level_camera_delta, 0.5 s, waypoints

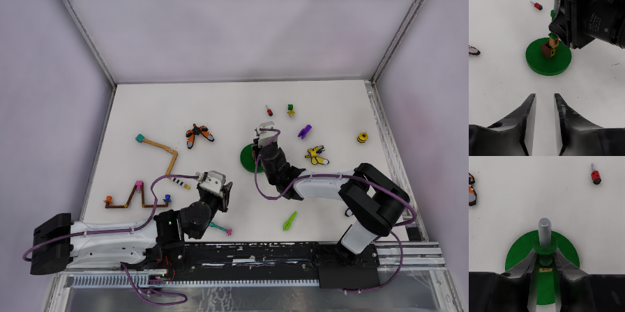R 61 853 504, -23 30 92, 97 -2 25, 15. L -49 791 337, 43 16 89, 90 -6 -43, 19. Camera 968, -3 88 48, 100 3 0

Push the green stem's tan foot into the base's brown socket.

R497494506506499504485 L506502502506505504499
